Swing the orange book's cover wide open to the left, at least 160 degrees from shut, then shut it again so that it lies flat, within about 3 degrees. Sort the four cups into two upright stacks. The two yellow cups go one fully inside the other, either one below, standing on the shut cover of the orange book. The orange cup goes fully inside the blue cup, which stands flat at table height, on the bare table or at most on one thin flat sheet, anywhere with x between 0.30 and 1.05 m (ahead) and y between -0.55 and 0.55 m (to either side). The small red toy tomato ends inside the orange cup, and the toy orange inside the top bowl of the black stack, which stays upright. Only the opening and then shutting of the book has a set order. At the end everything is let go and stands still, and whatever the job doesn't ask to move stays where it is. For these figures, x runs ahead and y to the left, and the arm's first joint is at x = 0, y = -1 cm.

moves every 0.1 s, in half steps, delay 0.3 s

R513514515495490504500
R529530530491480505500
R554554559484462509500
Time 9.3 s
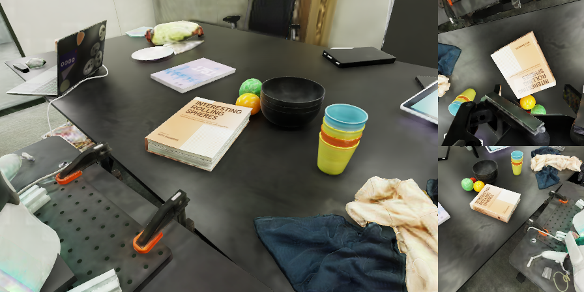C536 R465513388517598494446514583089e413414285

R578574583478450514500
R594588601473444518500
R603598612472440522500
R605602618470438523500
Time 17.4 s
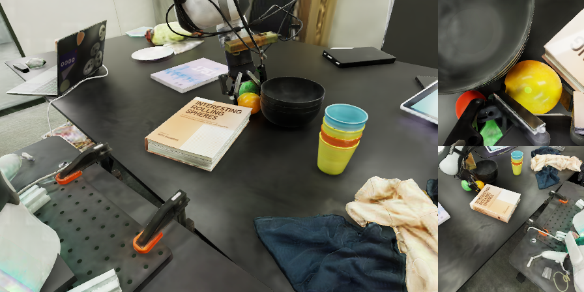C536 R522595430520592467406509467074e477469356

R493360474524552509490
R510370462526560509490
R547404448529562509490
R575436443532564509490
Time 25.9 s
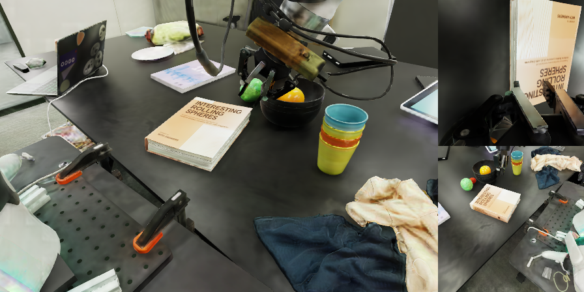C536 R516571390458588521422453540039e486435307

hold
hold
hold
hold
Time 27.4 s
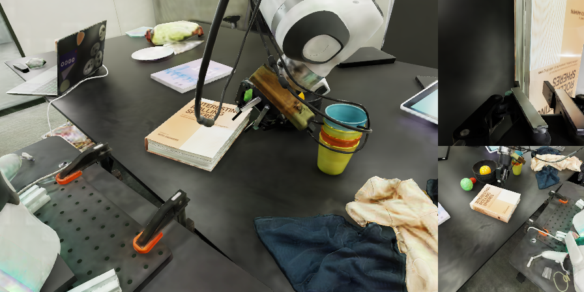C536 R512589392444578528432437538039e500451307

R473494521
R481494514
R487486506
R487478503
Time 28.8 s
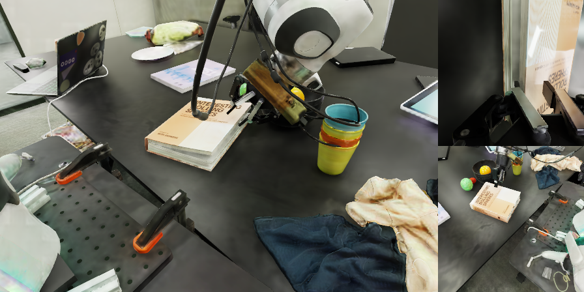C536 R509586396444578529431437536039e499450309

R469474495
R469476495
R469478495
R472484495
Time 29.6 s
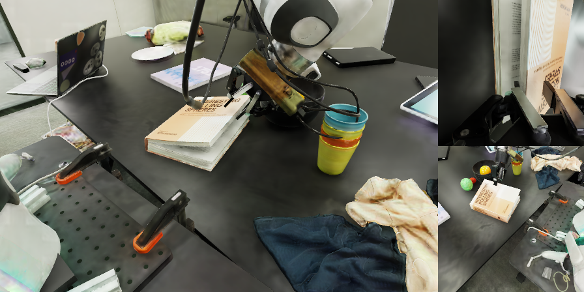C536 R507581396444578530431437536039e497447307

R496496498
R499496498
R499496498
R499496498
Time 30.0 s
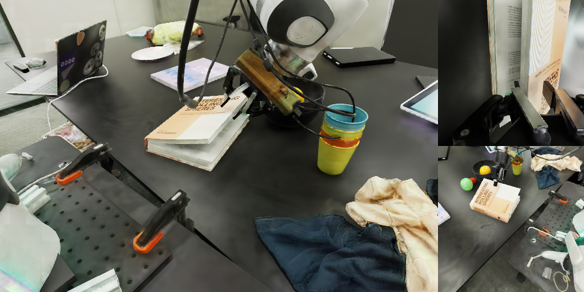C536 R505581396444577529432436536039e496446307

hold
hold
hold
hold
hold
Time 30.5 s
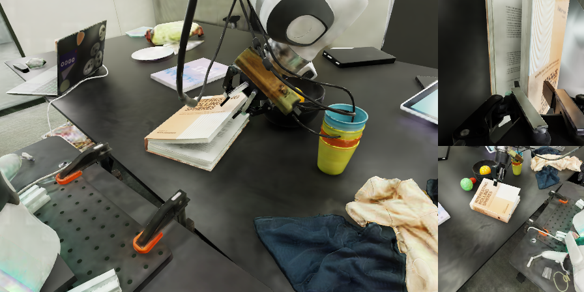C536 R505581396444577529432436536039e496445307

R494484502496498495500
R487466506492500488500
R475442511489498478500
R465424517484498469500
R454416524480498462500
R450414528476498457500
R443416532475496453500
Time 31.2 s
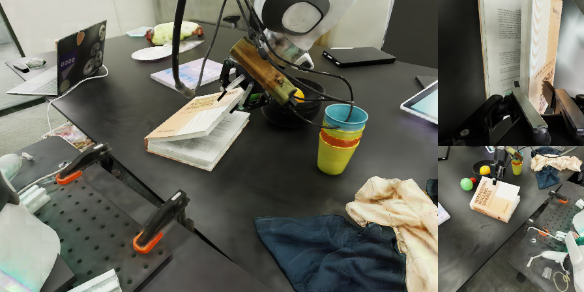C536 R503576397446579527430439537039e492441308

R441418533475496450500
R442430534475496450495
R447442536476498452495
R468458528484498461500
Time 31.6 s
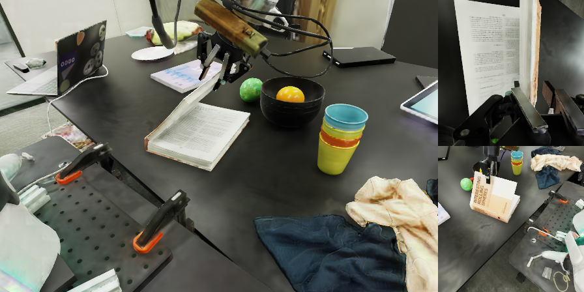C536 R492563402457589516422455542039e476428313

R469468532486498462500
R471474536486498462500
R484482533489498470500
R472486541486498469500
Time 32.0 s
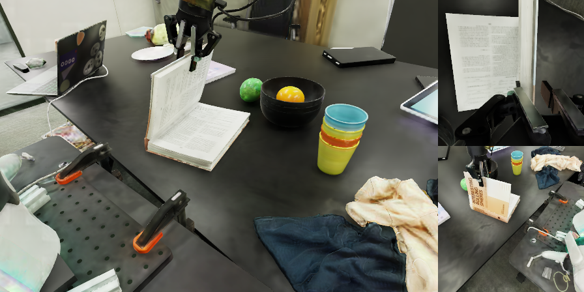C536 R479555406475597503414476546034e460421317

R466490549485498468500
R480490547489498472500
R469496559489498472500
R465506563485498471500
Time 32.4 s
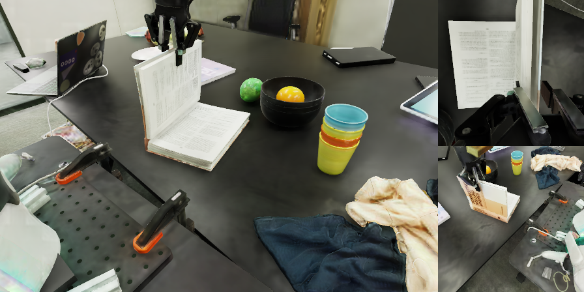C536 R471554408489599494412493547034e453419319

R461518568484498469505
R455530574484498469505
R455546576484500469506
R458556579482500470500
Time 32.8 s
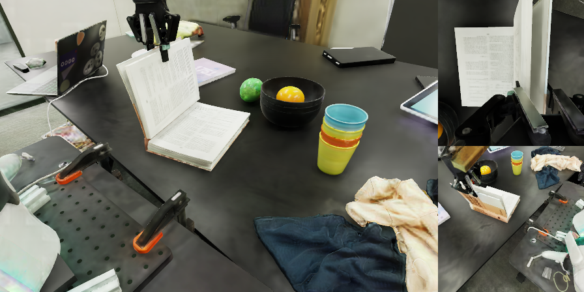C536 R463553410504599485412511546034e450420324

R462568578482502470500
R464576577482502470500
R471584573483502472505
R477588571483500472505
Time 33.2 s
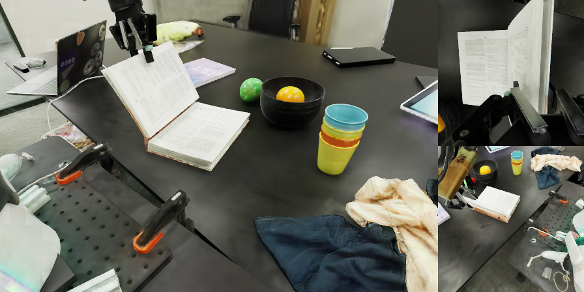C536 R452557415520595475415529544041e450426334

R484590567486500472500
R491588563488500474500
R503570556492500478500
R508564552493500480500
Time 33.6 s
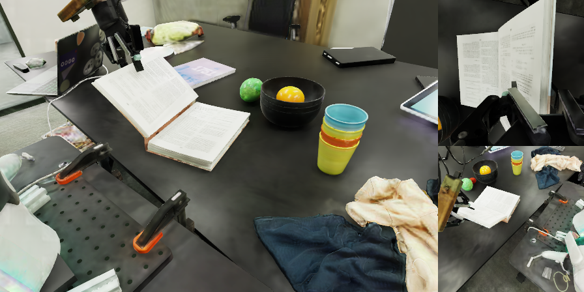C536 R444565419531588465420544540046e448436348

R514558549494500481500
R518548545495500483500
R518548542497500484500
R520546541498498486500
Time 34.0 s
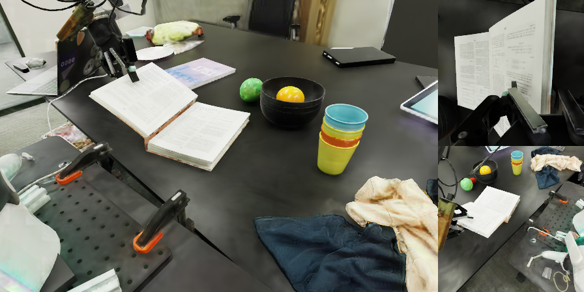C536 R439573422538583459425554538046e445446358

R521544540499498487500
R522542537499498487500
R523534536501496489500
R523534536502496490500
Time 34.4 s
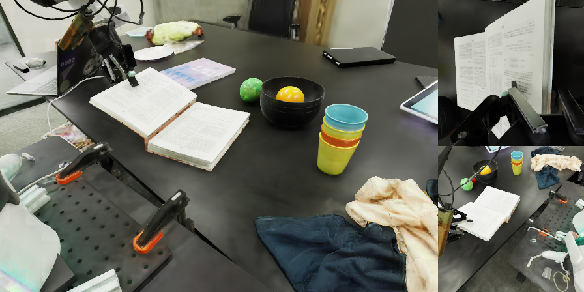C536 R438577423541580456427558537046e443452362

R525534534502496490500
R523536533502496490500
R523532533502496490500
R525528531503496492500
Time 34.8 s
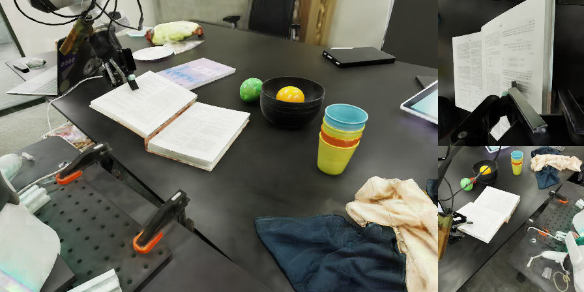C536 R438580424542579455428559537046e441455364

R525524531503496492500
R526520530503496492500
R526520530503496492500
R526520530503496492500
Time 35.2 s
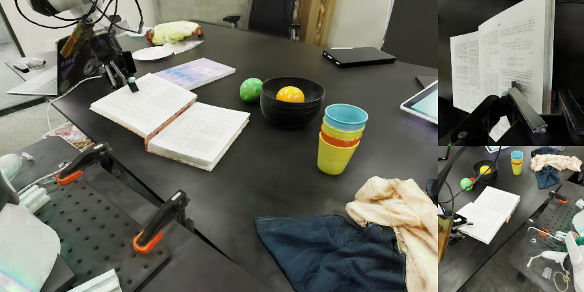C536 R437582424542579455428560537046e441457365

R522520526502496493500
R516516518
R508510509
R504502505
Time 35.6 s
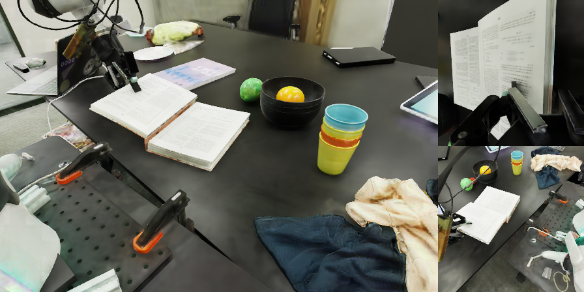C536 R439583426544578456429561537046e440458366

R505500503
R505498503
R505498503
R505490503
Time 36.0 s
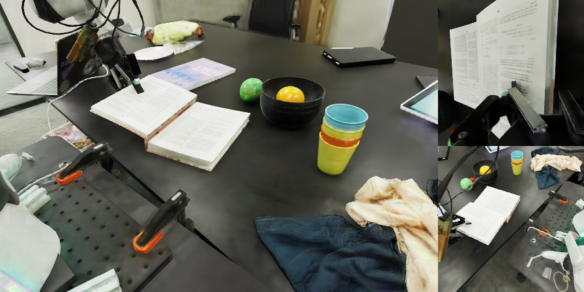C536 R440585427546577456430562536046e440461367

R507484502
R510474502503498503500
R513464499504498505500
R517452498506498510500
R518444490508498515500
R518436481510496521500
R516432470510496523500
R517428459512496526500
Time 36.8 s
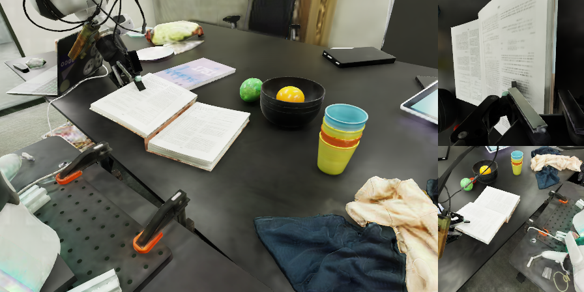C536 R442582429546578457430561537046e440459366

R518426450512496529500
R522424443514496531500
R527422437515496532500
R534422433518496532494
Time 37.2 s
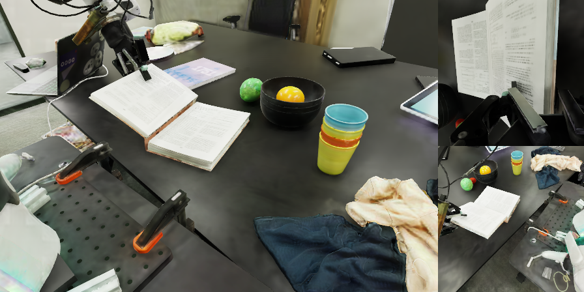C536 R446575431541583463426554540046e445451361

R539424429519496534494
R542430426519496534494
R542436423520496533500
R541446425522496534500
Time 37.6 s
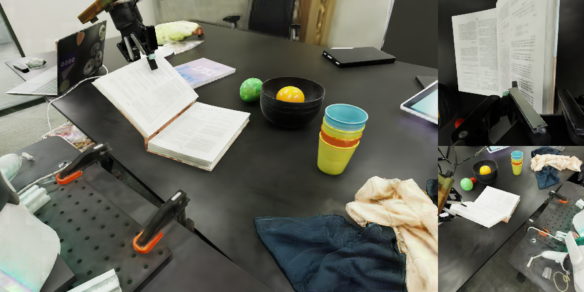C536 R453565429529591470419540543042e451439350

R539454426522496534500
R543462425523496533494
R549468425525496534494
R556478424527498534500
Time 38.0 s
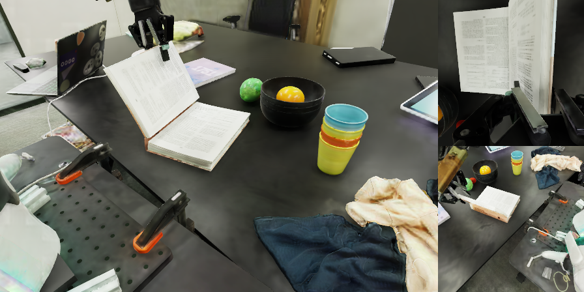C536 R463557423514597480414522546039e455429337

R560488426527498534500
R540494439521498524500
R536504444521498524500
R533512450524500527500
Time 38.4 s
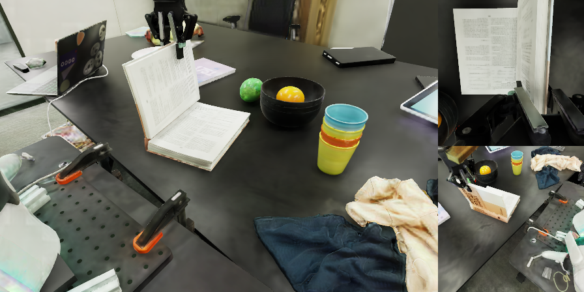C536 R474553417496600491412501547032e456423326

R521512457520500523500
R533522455523500523500
R537532457524500524500
R531534465522502526500
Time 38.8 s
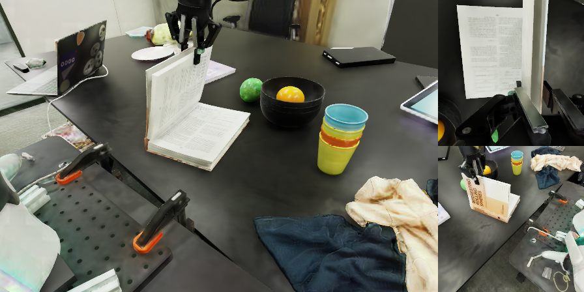C536 R484554410482598500413484546032e459422320

R535548467524502527500
R534556473525502529500
R527552482522502526500
R525560489522504528505
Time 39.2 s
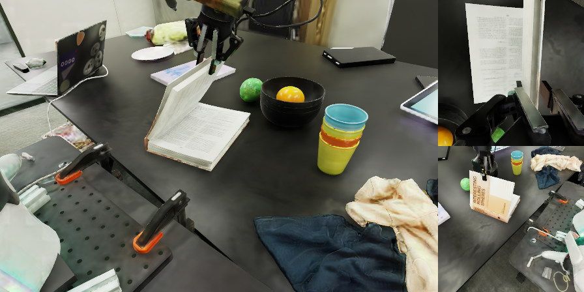C536 R493558403472595509415471544032e465423317

R524564495523504530505
R517554501521504527500
R517558501522504528500
R514558504521502530500
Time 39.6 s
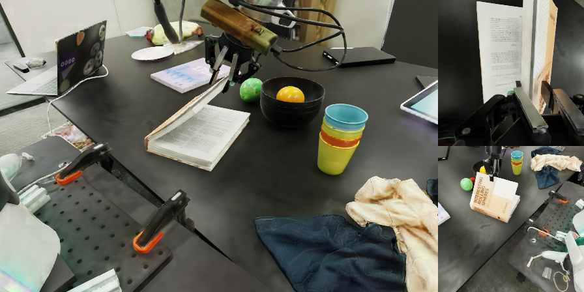C536 R500567397461590516420458542036e476429314

R505540509517502525500
R504536510515502524500
R502530511516502521500
R498516513513502515500
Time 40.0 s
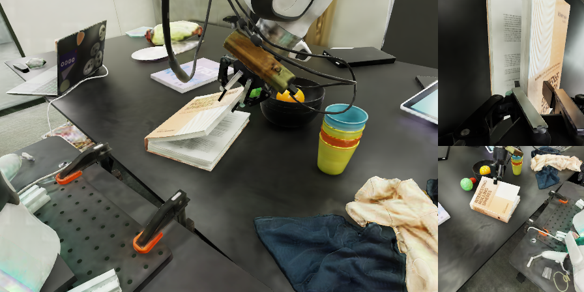C536 R505577395451584523426446539038e488438311

R501512510511502512500
R504506507508502509500
R499498508508500506500
R502496506507500505500
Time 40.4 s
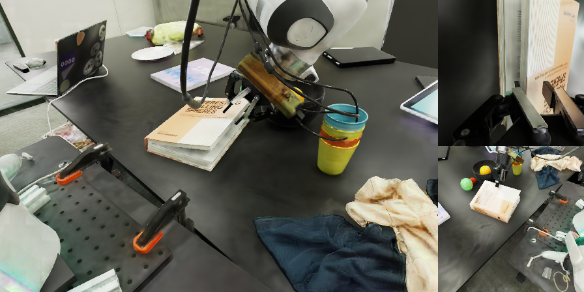C536 R507585394445579526430439537038e495446310

R503494503505500503500
R503494500
R505492496
R505488496
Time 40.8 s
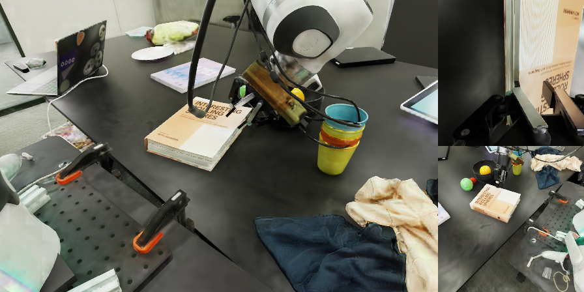C536 R509587394444578528431437536038e498449310

R506486495
R505484496
R500486497
R494486500
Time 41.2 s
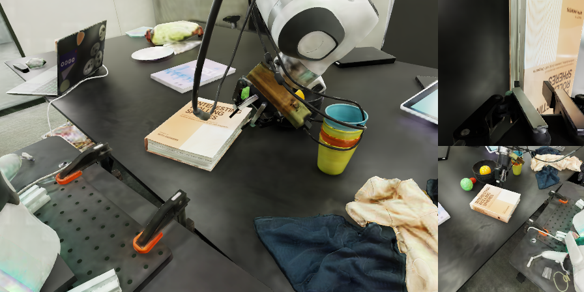C536 R511587393444578528431437537038e498450310

R492488499
R489488499
R490488501
R491488502
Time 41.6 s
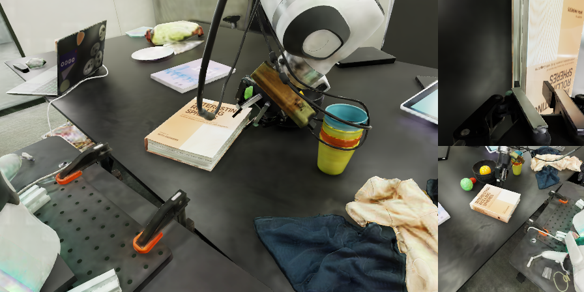C536 R512587393444578528431437536038e498450310

R491490502
R493492501
R492496499
R494498500
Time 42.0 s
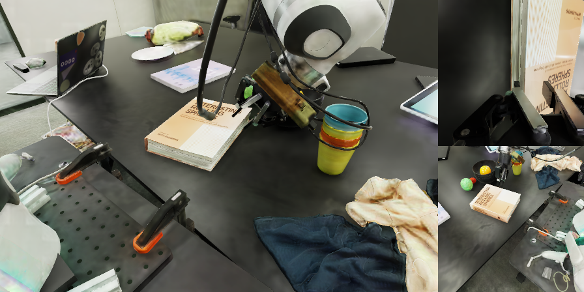C536 R512586393443577528431436535038e498450309

R496498498
hold
hold
hold
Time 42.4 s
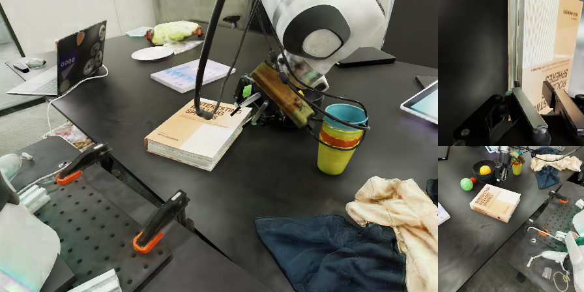C536 R511586393442576529432435535038e498450309

hold
hold
hold
hold
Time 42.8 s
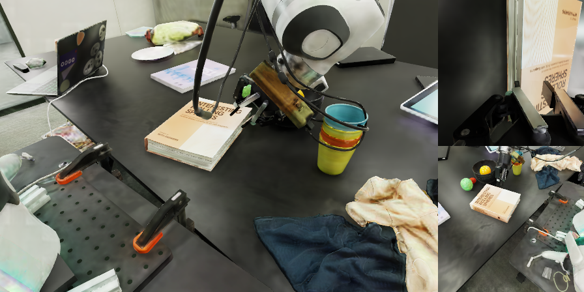C536 R511586393442576529432435535038e498450309

hold
hold
hold
hold
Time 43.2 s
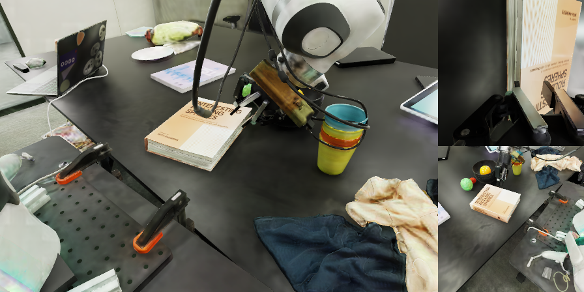C536 R511585393443576529432436535038e498449308

hold
R503478500495506497505
R504454499489512491505
R519414489479524482513
R531384478469534471509
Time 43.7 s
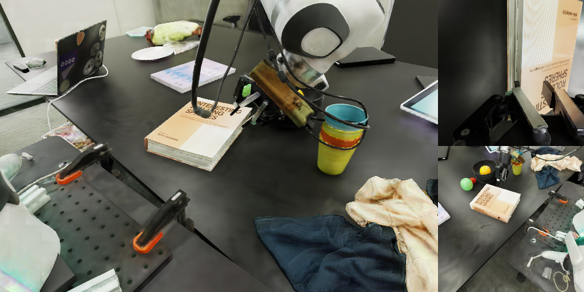C536 R511585393443577529432436535038e497448308

R557372458463540466516
R573376441460542463509
R593398427458542465514
R609424415460540466507
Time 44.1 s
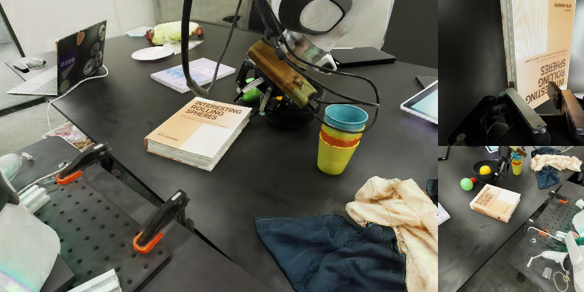C536 R516576392453583530432444547053e490440308

R619448412464536471511
R626464414469532474506
R629478419470530475510
R634484425470530475506
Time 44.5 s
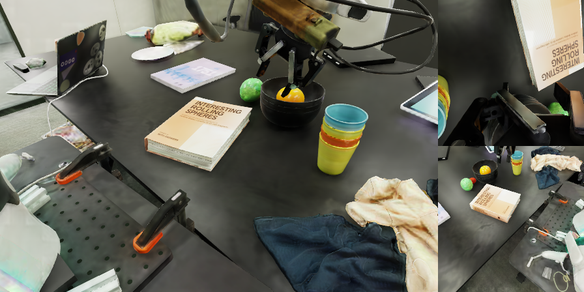C536 R530559383473594522435466568069e476427308

R625498439469534474513
R614510451468536472508
R581538474474526480506
R556562494484516488500
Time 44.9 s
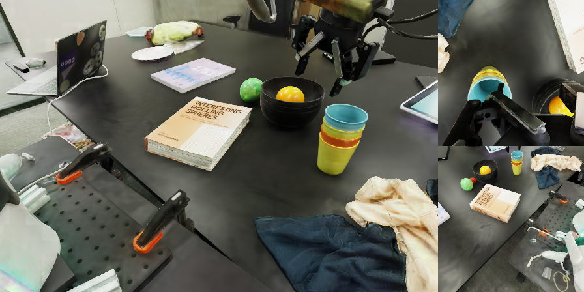C536 R548555368489599512444484581081e473425307

R535568507490508495500
R528566508493506498500
R525546507493504498500
R525530507493504498500
